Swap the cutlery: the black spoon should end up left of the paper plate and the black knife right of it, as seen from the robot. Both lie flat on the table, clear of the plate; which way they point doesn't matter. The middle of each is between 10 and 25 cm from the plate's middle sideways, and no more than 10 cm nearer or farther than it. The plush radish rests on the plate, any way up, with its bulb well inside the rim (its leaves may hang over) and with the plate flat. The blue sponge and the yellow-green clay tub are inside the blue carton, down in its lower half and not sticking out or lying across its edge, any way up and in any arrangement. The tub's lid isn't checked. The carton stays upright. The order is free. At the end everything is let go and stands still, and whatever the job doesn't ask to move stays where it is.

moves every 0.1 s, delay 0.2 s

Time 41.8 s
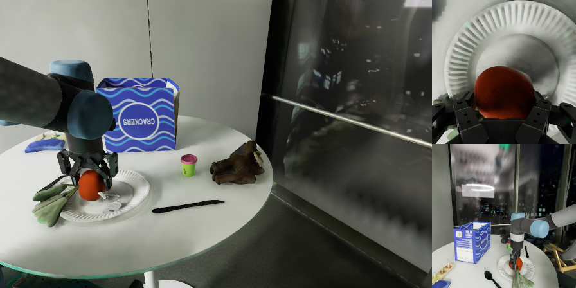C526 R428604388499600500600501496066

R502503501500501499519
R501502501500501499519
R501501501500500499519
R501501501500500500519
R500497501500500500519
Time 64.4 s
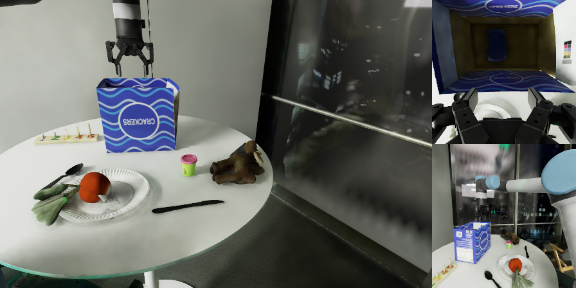C526 R439547460500600500598500519069

R500502500
R500502500
R500502500
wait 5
R505502498500499500500
R519506491500496500500
R538511480500492500500
R559517467500487500500
R576522454500484499500
R585527442500481499500
R587529434500480499500
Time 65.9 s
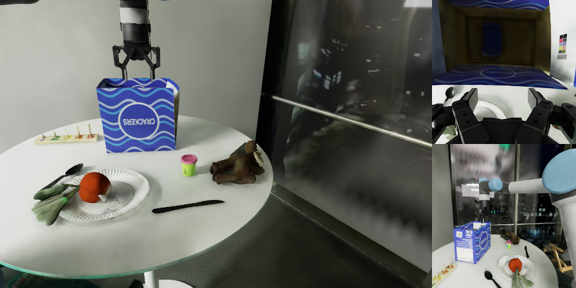C526 R446550456500600500597501525069

R581530432500480500500
R568527437500482500500
R551521449500486500500
R533513465501491500500
R519507479501495500500
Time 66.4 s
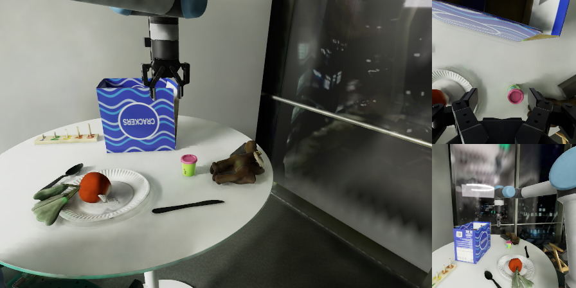C526 R470558438500600499590500544069

R510503489
R504500495
R502499498
hold
hold
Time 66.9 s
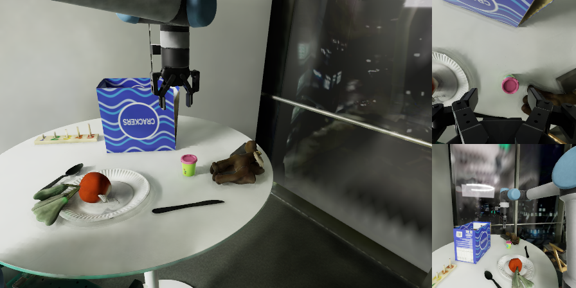C526 R477561431500600500587500549069

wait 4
R504510499500498500500
R515533494500494500500
R526563487500488500500
R535590477499483500500
R536601471499481500500
R530591471499483500500
